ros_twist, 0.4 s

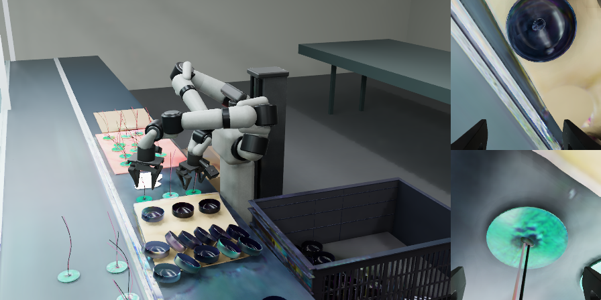R 224 51 41, 5 -16 -99, 89 46 -3, 76. L 440 257 154, 8 -3 -100, -86 50 -8, 49. Base. Camera 710 1762 822, -32 -88 -34, -94 34 0

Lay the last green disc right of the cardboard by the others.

right_twist: {linear: {x: 0.001, y: -0.042, z: 0.113}, angular: {x: 0.01, y: -0.01, z: 0.02}}
right_gripper: {position: 0.077}
left_twist: {linear: {x: 0.000, y: 0.000, z: 0.001}, angular: {x: 0.00, y: 0.00, z: 0.00}}
left_gripper: {position: 0.050}
cmd_vel: {linear: {x: 0.000, y: 0.000}, angular: {z: 0.000}}
